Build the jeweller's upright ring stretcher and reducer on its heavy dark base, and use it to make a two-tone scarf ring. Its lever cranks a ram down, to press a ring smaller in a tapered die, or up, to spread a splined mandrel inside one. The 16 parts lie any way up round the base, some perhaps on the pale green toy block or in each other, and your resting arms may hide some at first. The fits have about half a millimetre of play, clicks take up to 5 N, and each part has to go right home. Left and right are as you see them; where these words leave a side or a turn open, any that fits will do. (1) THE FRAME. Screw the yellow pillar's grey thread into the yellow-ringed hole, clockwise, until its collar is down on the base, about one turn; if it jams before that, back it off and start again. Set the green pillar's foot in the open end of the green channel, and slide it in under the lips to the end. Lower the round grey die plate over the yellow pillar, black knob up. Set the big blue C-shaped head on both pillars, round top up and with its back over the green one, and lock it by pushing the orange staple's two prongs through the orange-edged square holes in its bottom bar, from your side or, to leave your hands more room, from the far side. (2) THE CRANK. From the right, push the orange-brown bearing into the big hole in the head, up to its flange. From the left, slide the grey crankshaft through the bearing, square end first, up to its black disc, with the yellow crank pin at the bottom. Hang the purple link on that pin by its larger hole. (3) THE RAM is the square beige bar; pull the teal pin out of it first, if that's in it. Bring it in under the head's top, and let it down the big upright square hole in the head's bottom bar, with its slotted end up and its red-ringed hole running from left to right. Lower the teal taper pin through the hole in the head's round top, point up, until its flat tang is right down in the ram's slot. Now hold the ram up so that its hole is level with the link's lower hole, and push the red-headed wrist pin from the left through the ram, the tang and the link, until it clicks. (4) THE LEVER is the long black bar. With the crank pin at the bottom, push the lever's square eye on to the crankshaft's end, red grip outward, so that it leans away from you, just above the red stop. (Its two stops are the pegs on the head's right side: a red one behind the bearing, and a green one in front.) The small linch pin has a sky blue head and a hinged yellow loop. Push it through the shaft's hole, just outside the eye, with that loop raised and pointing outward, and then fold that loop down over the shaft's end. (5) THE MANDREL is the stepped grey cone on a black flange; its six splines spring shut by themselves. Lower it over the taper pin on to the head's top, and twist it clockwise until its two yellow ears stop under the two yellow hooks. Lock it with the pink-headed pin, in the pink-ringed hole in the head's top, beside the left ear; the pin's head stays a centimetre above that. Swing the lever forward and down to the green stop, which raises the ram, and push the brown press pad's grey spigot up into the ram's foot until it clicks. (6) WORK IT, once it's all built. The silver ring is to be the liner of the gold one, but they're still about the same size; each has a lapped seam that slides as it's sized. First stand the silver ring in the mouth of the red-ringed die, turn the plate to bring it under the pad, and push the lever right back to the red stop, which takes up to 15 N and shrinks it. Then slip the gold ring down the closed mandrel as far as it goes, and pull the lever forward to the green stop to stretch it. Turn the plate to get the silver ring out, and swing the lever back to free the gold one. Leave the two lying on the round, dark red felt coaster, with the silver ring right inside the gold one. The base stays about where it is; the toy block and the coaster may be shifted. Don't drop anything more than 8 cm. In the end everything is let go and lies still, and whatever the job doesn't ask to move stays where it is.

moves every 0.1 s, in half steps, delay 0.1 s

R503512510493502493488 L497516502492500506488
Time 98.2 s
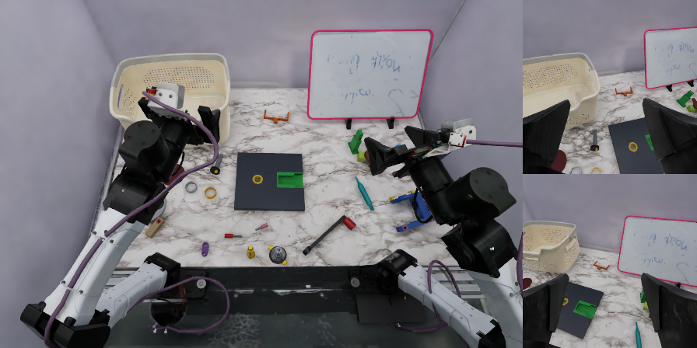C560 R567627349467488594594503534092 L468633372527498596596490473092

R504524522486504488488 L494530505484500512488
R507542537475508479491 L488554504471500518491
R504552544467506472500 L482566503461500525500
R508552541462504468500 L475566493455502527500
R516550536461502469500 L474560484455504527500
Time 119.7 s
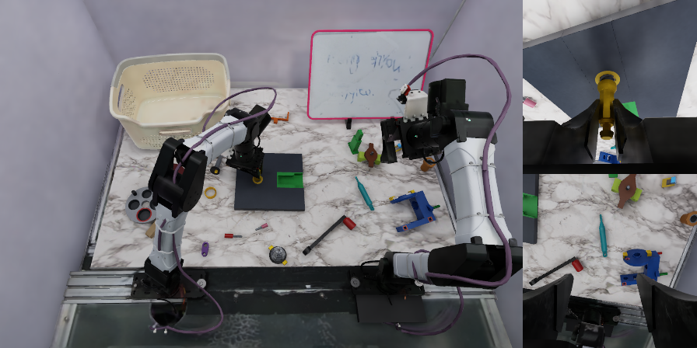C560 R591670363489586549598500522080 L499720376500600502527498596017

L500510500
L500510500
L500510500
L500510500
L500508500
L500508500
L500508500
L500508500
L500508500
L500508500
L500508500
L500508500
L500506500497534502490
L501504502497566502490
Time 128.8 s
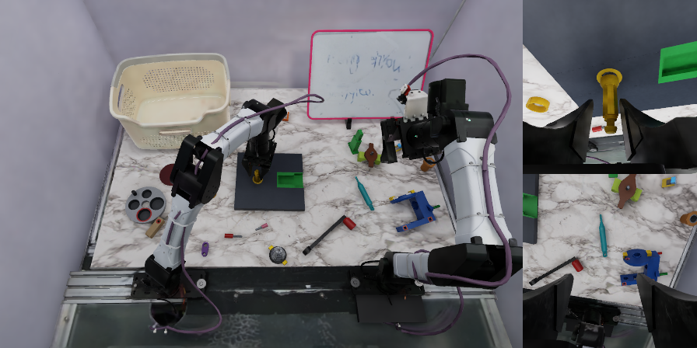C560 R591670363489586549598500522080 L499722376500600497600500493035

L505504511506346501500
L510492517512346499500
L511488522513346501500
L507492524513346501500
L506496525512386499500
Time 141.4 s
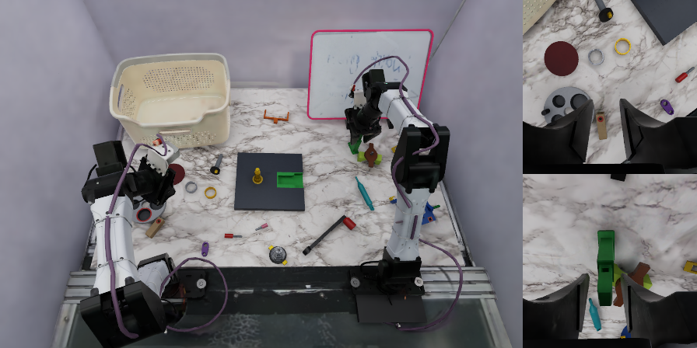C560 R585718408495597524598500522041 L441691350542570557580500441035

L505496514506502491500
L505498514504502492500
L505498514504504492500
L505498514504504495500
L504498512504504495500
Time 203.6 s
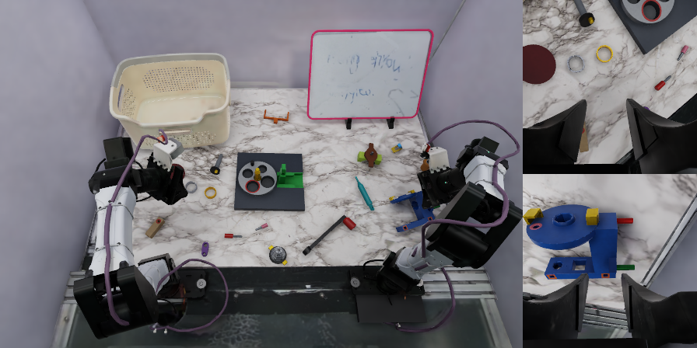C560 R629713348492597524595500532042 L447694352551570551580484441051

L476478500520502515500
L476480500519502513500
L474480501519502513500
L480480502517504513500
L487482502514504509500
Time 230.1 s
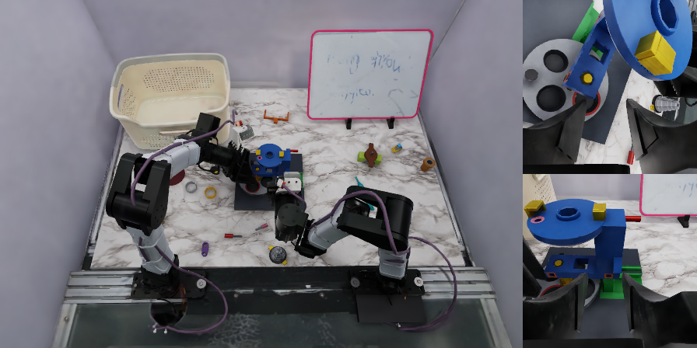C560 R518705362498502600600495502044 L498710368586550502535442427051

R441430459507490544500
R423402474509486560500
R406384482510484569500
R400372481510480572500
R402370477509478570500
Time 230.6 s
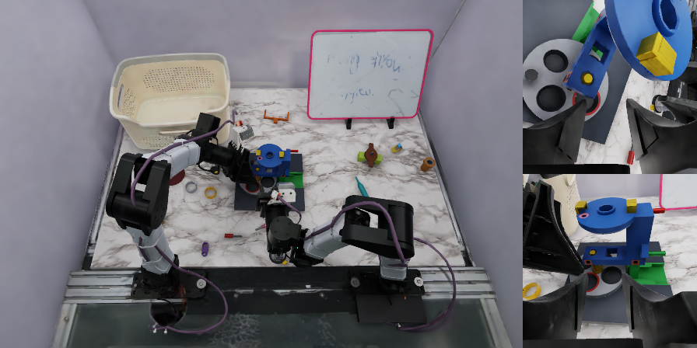C560 R506697356491499600598515509044 L498710368586550502535442427051

R404366473507474569500
R405358470506472570500
R405348470506470570500
R430374479505476555500
R430370479507476554500
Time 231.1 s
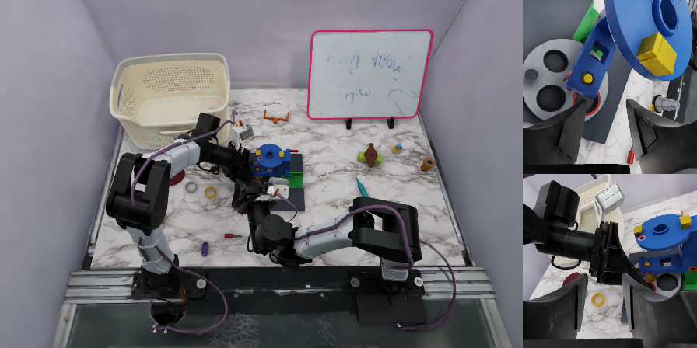C560 R490680352480494598587544521044 L498710368586550502535442427051

R430360484508476553500
R417334483509474560500
R433358486509478550500
R441360490508478546500
R445362495509478543500
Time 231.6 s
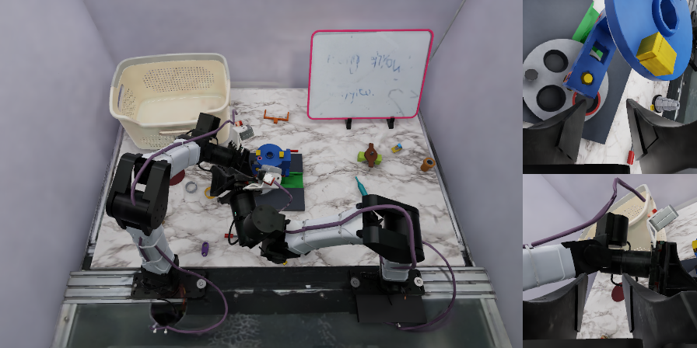C560 R478662351475487596573563528044 L498710368586550502535442427051

R442356529512486533500
R445358564515494524500
R460404588516502506500
R477448602513508491500
R486470597513510483500
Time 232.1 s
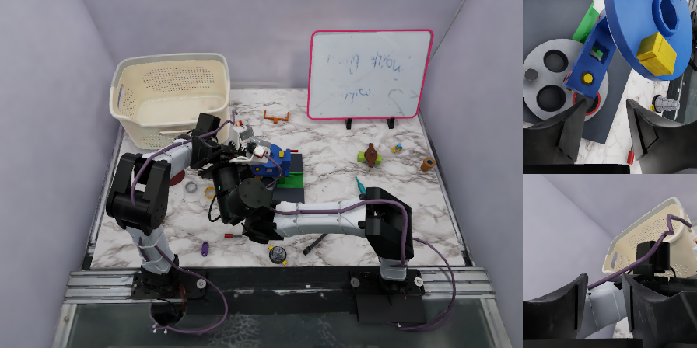C560 R470644362477481595565570530044 L498710368586550502535442427051

R489468560512504486500
R493458559513504488500
R498458566513506488500
R501454583513508488500
R503458566513506491500
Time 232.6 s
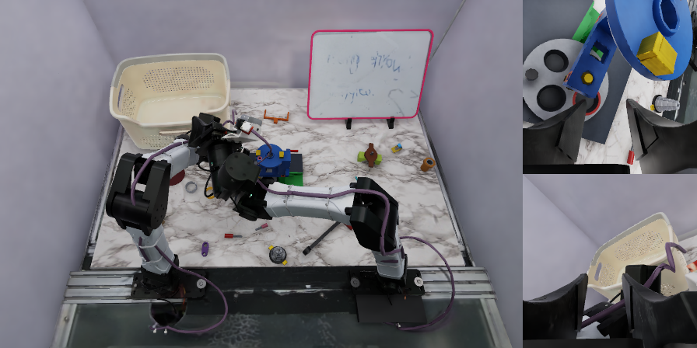C560 R469645376482482597575561525044 L498710368586550502535442427051

R511466571511506487500
R512470568509506486500
R513470579511506485500
R510470562510502490500
R516480567508504487500
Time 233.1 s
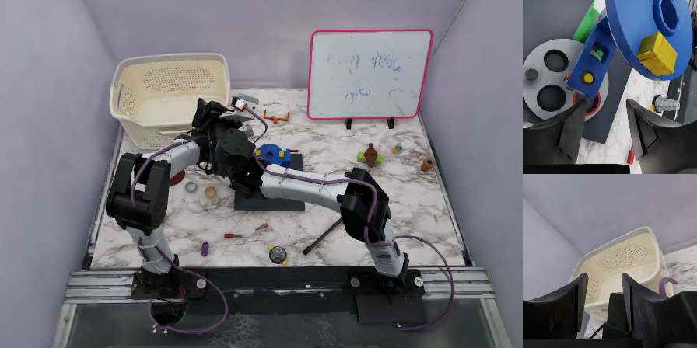C560 R472647391488485598583552518044 L498710368586550502535442427051

R518484566507502485500
R519484575506502484500
R514480557506500488500
R523484562505502489500
R524486564503502488500
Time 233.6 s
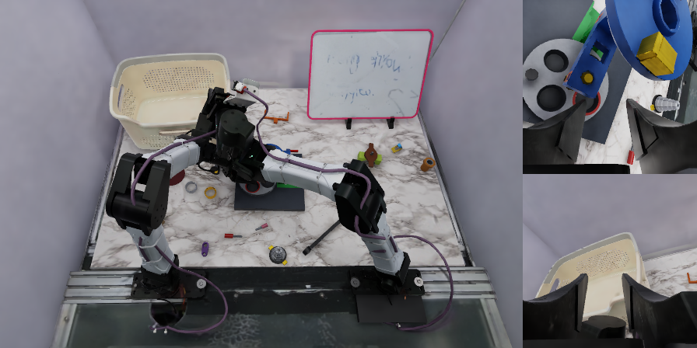C560 R477652403492490599590542512044 L498710368586550502535442427051

R529486575502502486500
R521480556506500491500
R529484561505502489500
R532488561505502489500
R536488570503502488500
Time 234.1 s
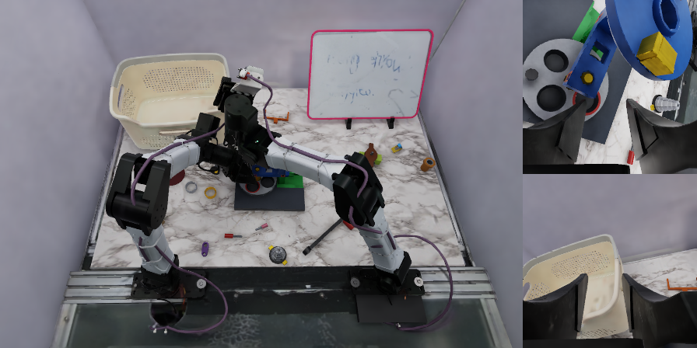C560 R483658414495496600595532506044 L498710368586550502535442427051

R523480552504500492500
R534484557501502492500
R537488555501500492500
R543492563500502490500
R531486549503500493500
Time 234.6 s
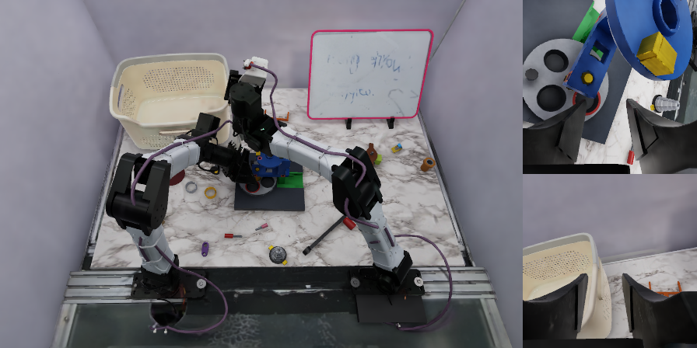C560 R490664424499504600597523500044 L498710368586550502535442427051

R535496549500500493500
R537504545495498494500
R544512547493498493500
R530500538
R532508538497500500500
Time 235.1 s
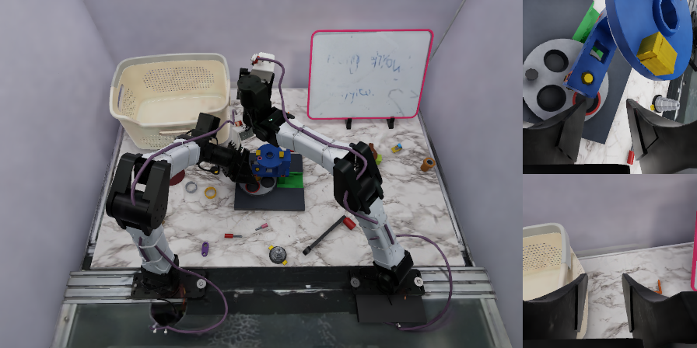C560 R500674432503515599599511495044 L498710368586550502535442427051

R529514533496500501500
R534526534491500501500
R523512528
R525520529494500505500
R523528525494500505500
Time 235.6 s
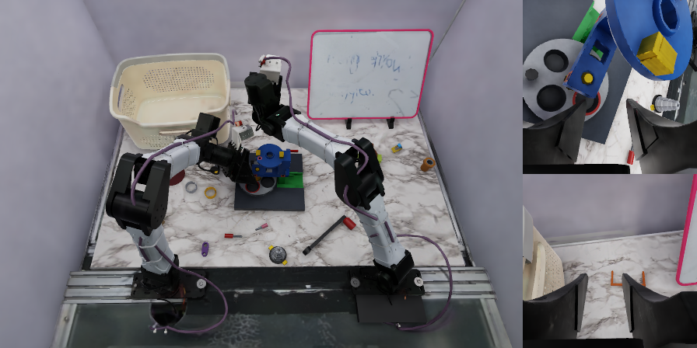C560 R507684435506526596600505492044 L498710368586550502535442427051

R523544525491500504500
R514530522495500506500
R515538521494500505500
R514544517492500506500
R514554517489502505500
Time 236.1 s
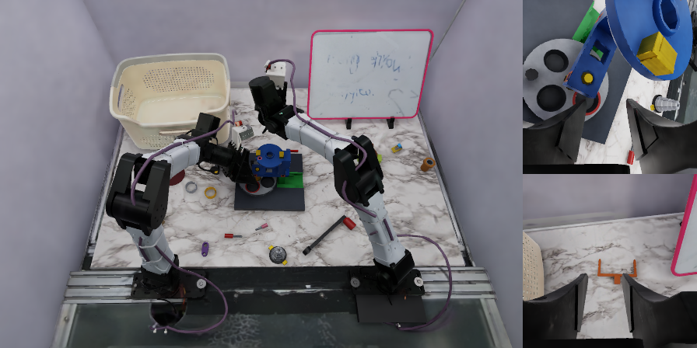C560 R512696435508537592600501491044 L498710368586550502535442427051

R513540518493502507500
R513550515492502506500
R512548513493502507500
R512550513491502509500
R509540513494502509500
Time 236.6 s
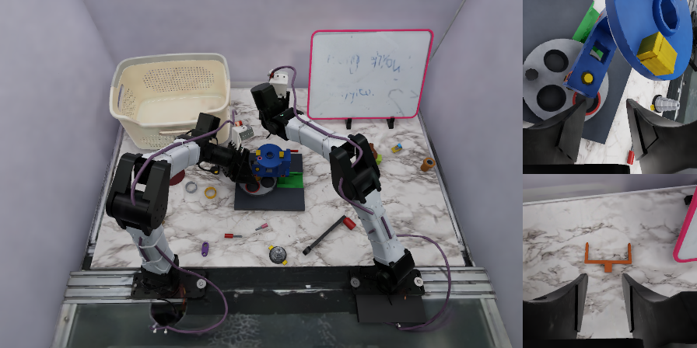C560 R515709434511548587599498489044 L498710368586550502535442427051

R501542512496500508500
R493534510500500507500
R485526510503498508500
R483522510504498509500
R484516512504498509500
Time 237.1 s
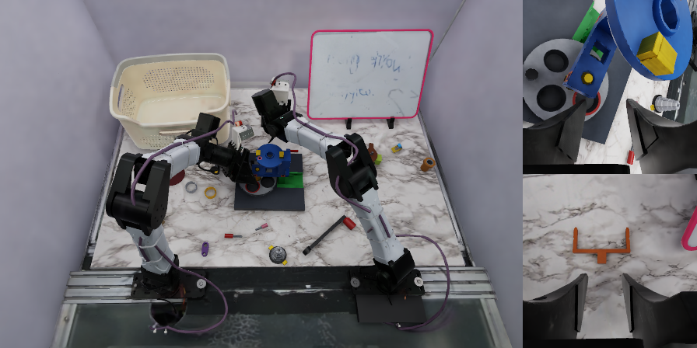C560 R517719433513555582599496487044 L498710368586550502535442427051

R485512513506500508500
R483508514506498508500
R483504514509498509500
R480498517509498509500
R477494516510498510500
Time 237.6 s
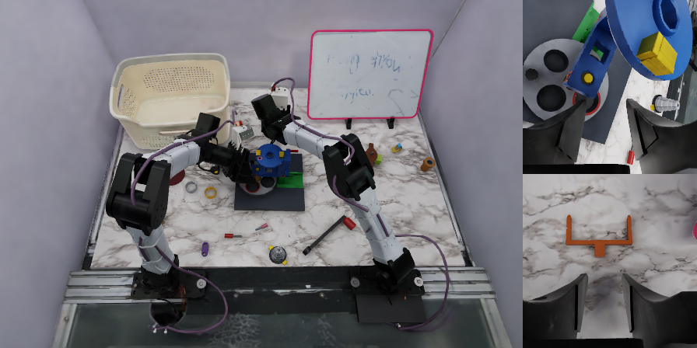C560 R517724432513558580599495487044 L498710368586550502535442427051

R478492518510498510500
R478488518511498509500
R477480519513496511500
R478474521514496509500
R478474521514496509500
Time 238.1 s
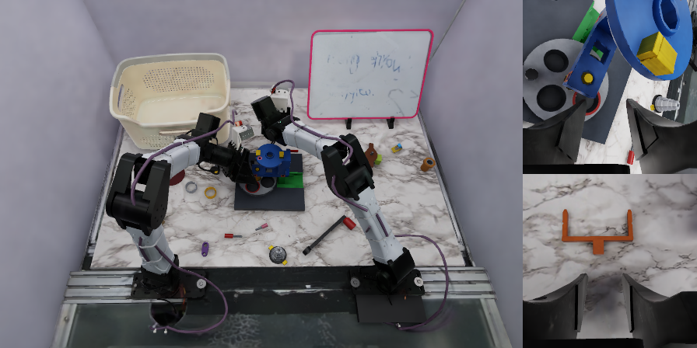C560 R517727431514559579599495487044 L498710368586550502535442427051

R478474521514496509500
R478474521514498509500
R481476518513498508500
R483480514509498506500
R489484513508498504500
R496490508
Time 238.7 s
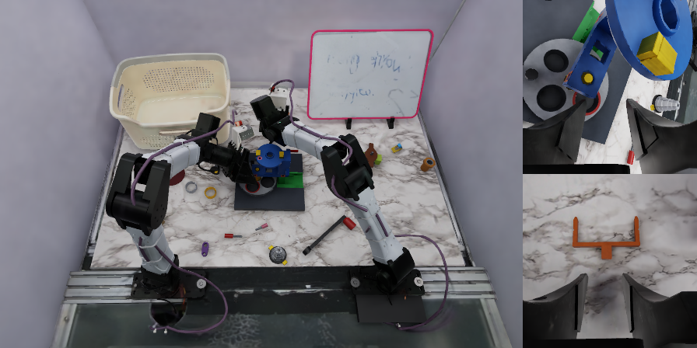C560 R515725433511556582599499487044 L498710368586550502535442427051

R497492507
R501496502
hold
hold
hold
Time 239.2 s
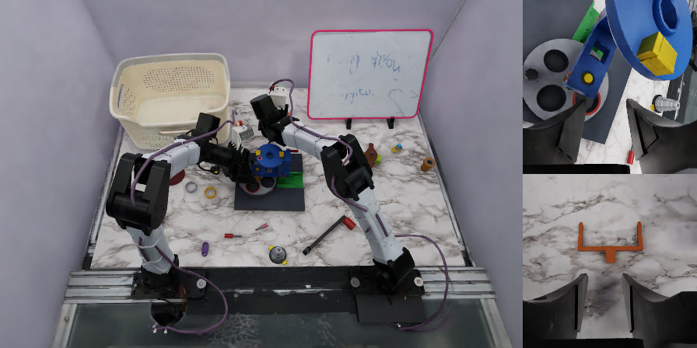C560 R514724434510554583599500488044 L498710368586550502535442427051

R509506509497502500488
R514510517497502500488
R516514523497502500491
R517518527
R521520529
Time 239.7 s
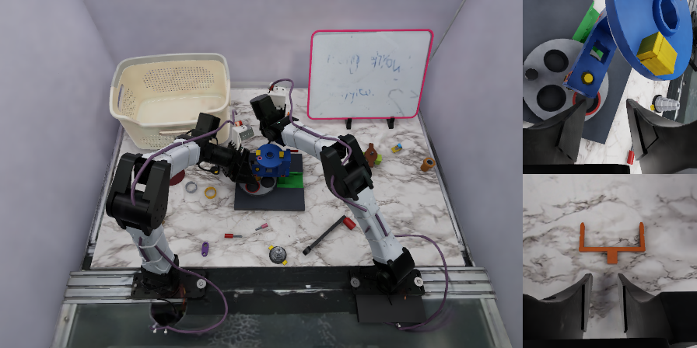C560 R514725435509555583599501489033 L498710368586550502535442427051

R521516529
R517512524
R512508521
R510510517
R508512519
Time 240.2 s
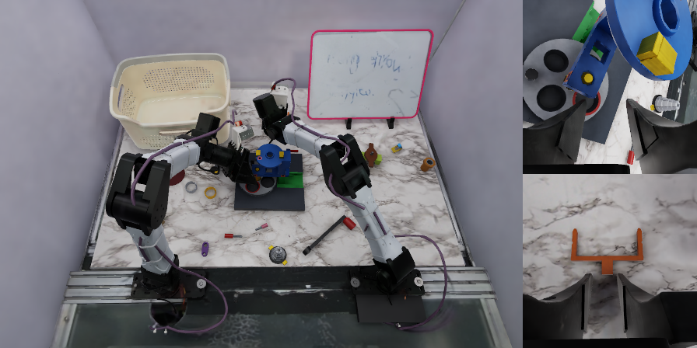C560 R515728438510555583599500488033 L498710368586550502535442427051

R510514520
R511512519
R513506515
R511502512
R513502511
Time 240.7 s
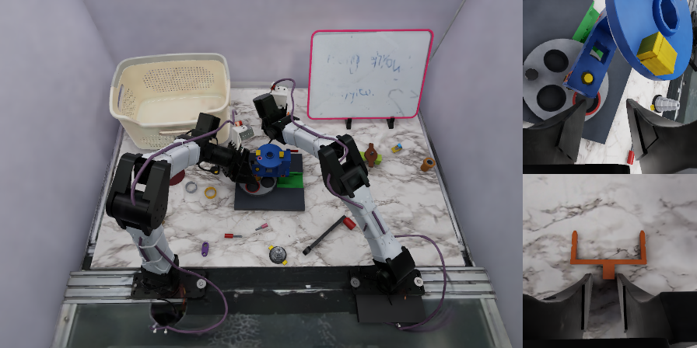C560 R515729439509555583599500489033 L498710368586550502535442427051

R510502510
R510502510
R511502509
R510502503
R504502499
hold
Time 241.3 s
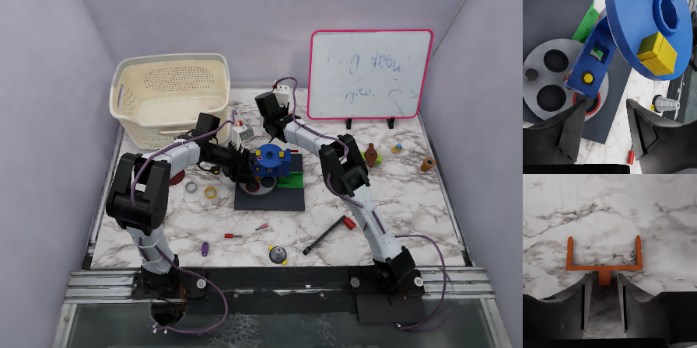C560 R517729441510555583599500487033 L498710368586550502535442427051

R498502497
R498502497
hold
hold
hold
R499502498500500500467
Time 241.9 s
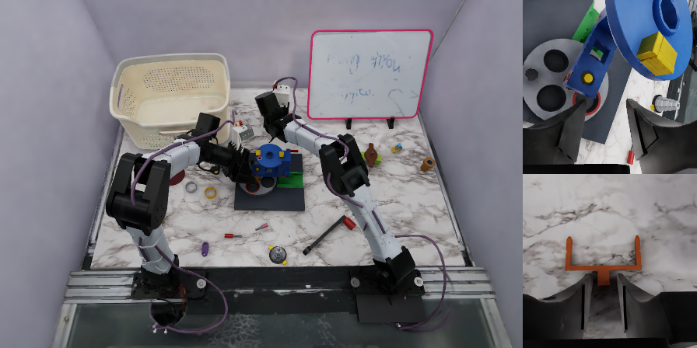C560 R517729441511555583599500487033 L498710368586550502535442427051

R500502500500500500467
R500502500500500500479
R500502500500500500487
R500502500500500500487
R500502500500500500487
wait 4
R496480498
R494458495
R495458496
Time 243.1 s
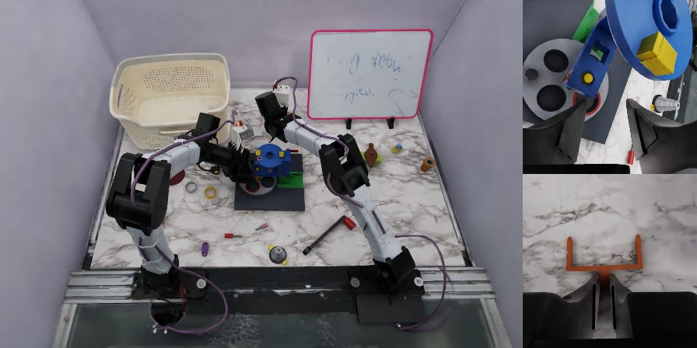C560 R517729441511556582599499487014 L498710368586550502535442427051

R494460499
R494462502
R492464503505500504490
R492464503507500503490
R492462506508500504490
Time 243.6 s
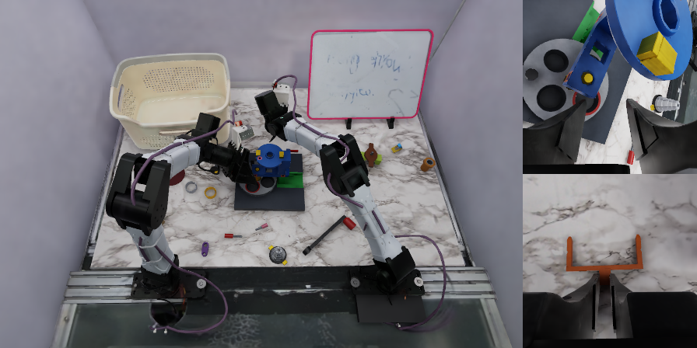C560 R518729440512557581599498488014 L498710368586550502535442427051

R492464506508500504490
R492464506508500504490
R494464505507500503490
R494466505505500504490
R494466505505500504490
R496470505505500504490
R500482503
hold
R503510498
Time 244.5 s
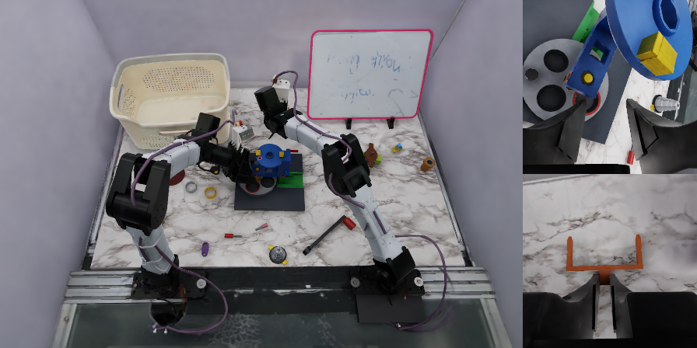C560 R516722441510555583599501488014 L498710368586550502535442427051

R503516498
R503516498
R503516498
R503516498
R503514498
R503514498
R503514498
R503514498
R503514498 L492496503510500503500
R503514498 L483492507518502504500
R502512499 L474484511533506508500
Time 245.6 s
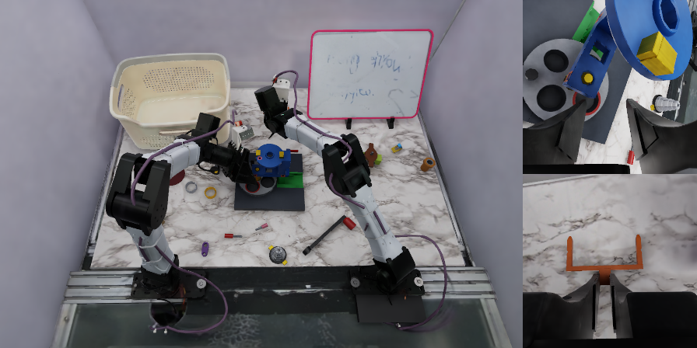C560 R516723441510555583599501488014 L498710369586551502535443426051

R502510499 L465478513545508512500
R516492491490502503490 L456476514552508517500
R531472485480502507490 L451480513552508522500
R542452470471502511490 L452486512547508521500
R548420461468502518490 L454494511541508522500
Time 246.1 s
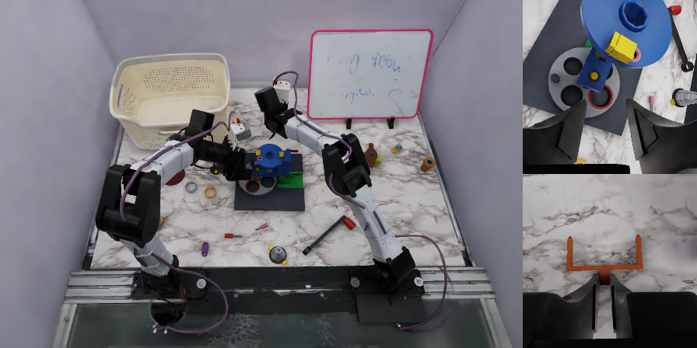C560 R519726438510562578599498488014 L493704371583554513533470410051

R548388461472504523490 L456498507535508522500
R543366454474504526490 L457498506532506521500
R536368447475504527490 L458496503531506519500
R535386433471504525490 L458494503531506519500
R525420443476502517490 L465498503523504515500
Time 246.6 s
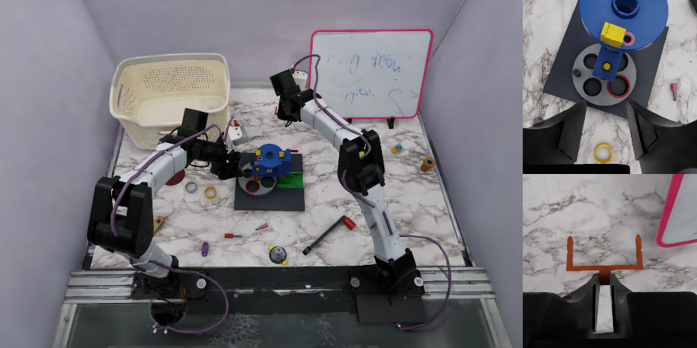C560 R528710431505574567599507484014 L488701373579558520529493405051

R523430436474502519490 L465498503523504518500
R519428430472500520490 L462498502523504518500
R521418419470500524490 L460496502527504520500
R495410417474492529490 L455490503531506522500
R467408420477486534490 L452486502533508525500
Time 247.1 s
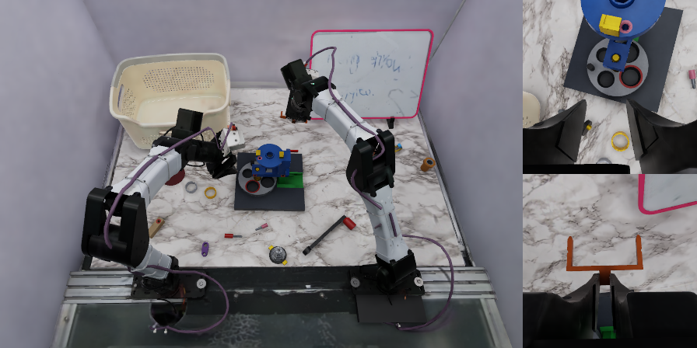C560 R531704420499585553598512482014 L484698374575560527525511404051

R453422431482482533490 L457490501529506523500
R431442439486476532490 L454492501530506525500
R415458443489470533490 L453492499530506525500
R414462449494470529490 L456496500526506526500
R405464450498466531490 L454492501526506526500
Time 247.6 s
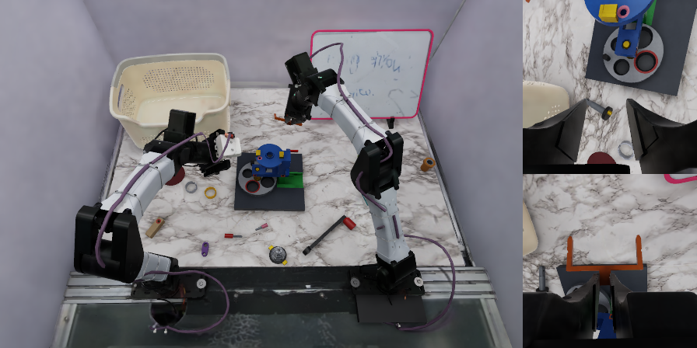C560 R522698412480587544596526491014 L478693374570562535517534407052

R402466457502464530490 L456492500527506527500
R414468463503466528490 L456494500526506526500
R407466463505462528490 L453490497527506527500
R403466461507460530490 L453490497528506529500
R414472463505462528490 L456494497523506528500
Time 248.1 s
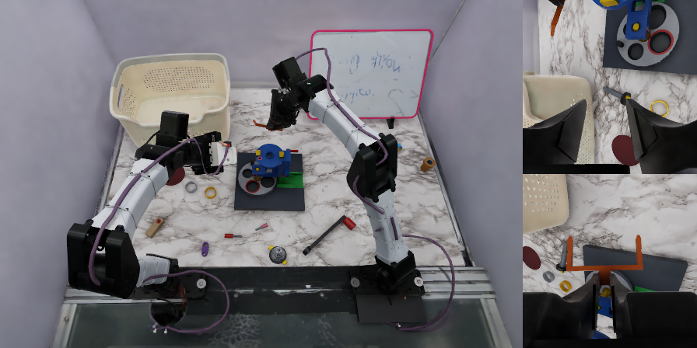C560 R507697406462583540592539508014 L473689375564563543506552415052

R410474456505460528490 L455492495524506530500
R407472453505458528490 L452492495525506531500
R418472458504462526490 L457494494523504528500
R414472449505460528490 L455492493525506531500
R412478445504458529490 L453490492524506534500
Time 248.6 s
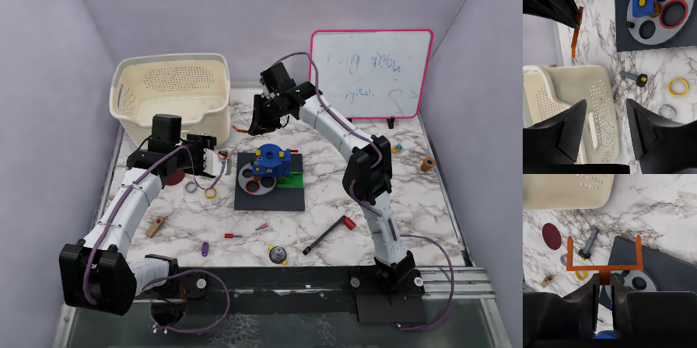C560 R493695400444576532583550526014 L468684374558564550493566425052

R425484450503462525490 L457496494519504530500
R423476444504460526490 L465504496512502523500
R427478446507460527490 L476512497503498515500
R432484446503462525490 L482520498497496510500
R449482456502468520490 L482520498496496508500
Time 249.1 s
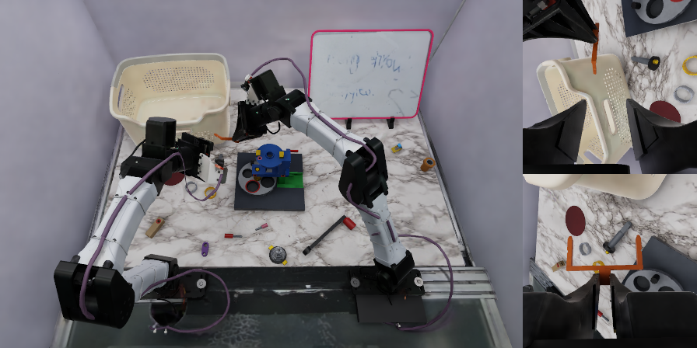C560 R481695392431569522571558541014 L464681373553565555483572433052

R455476461504472519490 L484518499496496505500
R461480466503474518490 L484518499496496505500
R464484467502476516490 L487516499495496503500
R466488463500476514490 L493510500
R467490465502478513490 L496506501
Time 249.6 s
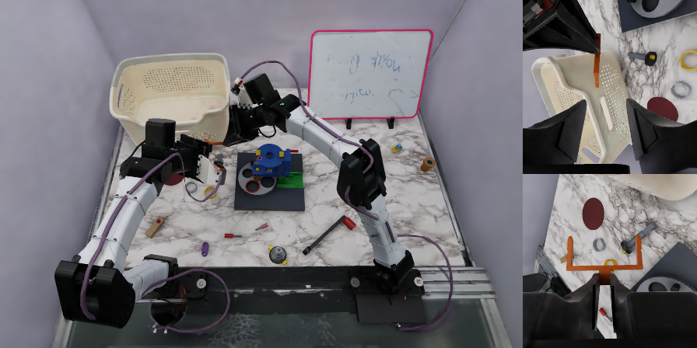C560 R475692388424563517562562549014 L462683373551566555482570431052

R471494467501480512490 L498504501
R475494469500480510490
R476488470501480512490
R477488472501482512490
R481490477500484510490
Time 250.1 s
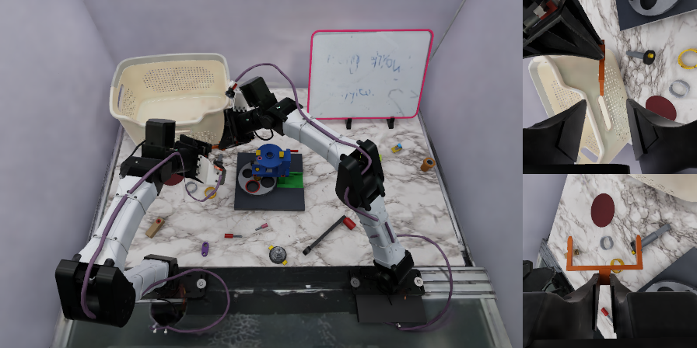C560 R472692385421560513557563553014 L462684373550567555482570431052

R484494477499486508490
R486492481497488507490
R488492484499488506490
R490494483499488506490
R490494483499488506490
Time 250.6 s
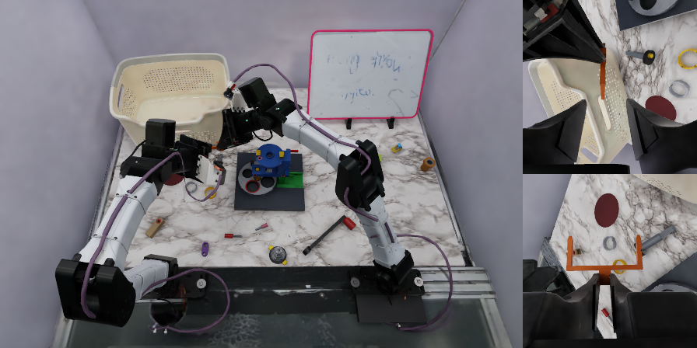C560 R472692384420559511555564554014 L462684373550567555482570431052

R491494484498490504490
R492496489498494504490
R495498496
hold
R500500503
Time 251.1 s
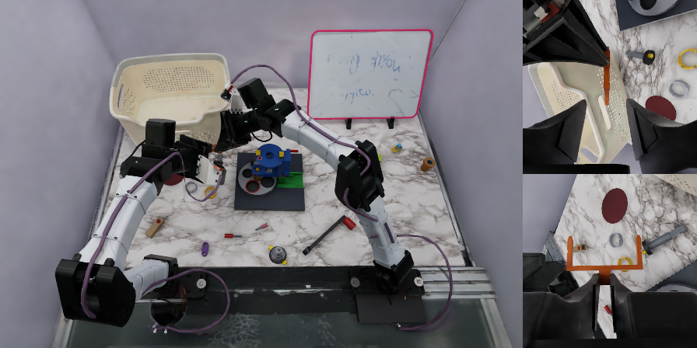C560 R470691382419558507551566556014 L462684373550567555482570431052

R499500506
R499500506
R499500506
R501500504
R501498504
R501496504
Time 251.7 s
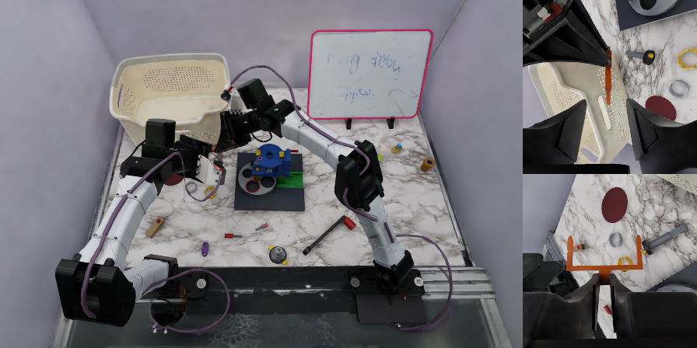C560 R470692382419558507551566556014 L462684373550567555482570431052

R501496504
R501496504
R501498502 L510508507502500499468
R502498503 L518516512502500499468
L519518513502500499477
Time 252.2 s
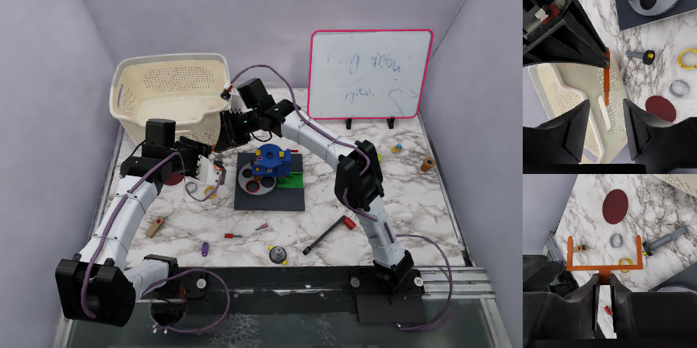C560 R470692382418557507551566556014 L462684373550567555482570431021

L519522516
L516518516
L514516517
L513514518
L511514519
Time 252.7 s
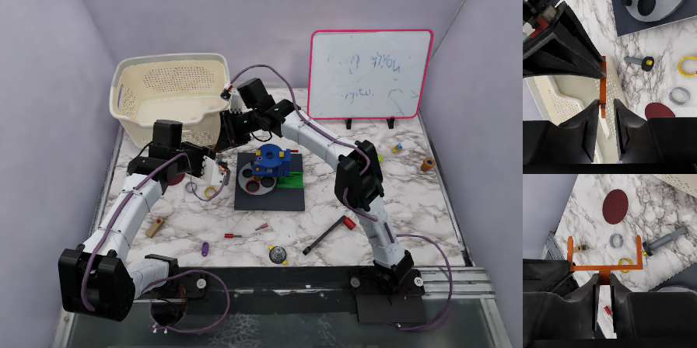C560 R470692382418557507551566556014 L465688375551568553481569430020

L511512519
L513514518
L509510513
L507506510
L503502508
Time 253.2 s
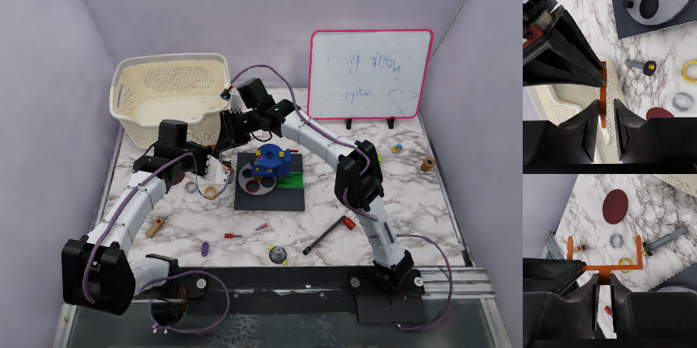C560 R470692382418557507551566556014 L466690377551567553481569430020

L502502506
L503502505
L503502505
L502502503
hold
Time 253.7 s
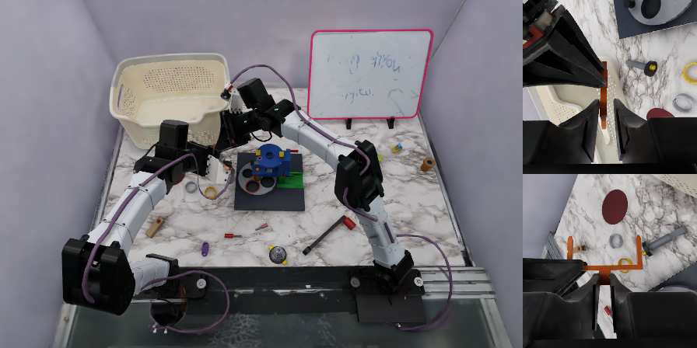C560 R470692382418557507551565556014 L467690377551567555482570431020

hold
hold
L500498500498500501480
L502500499498502501480
L502500499498502501488
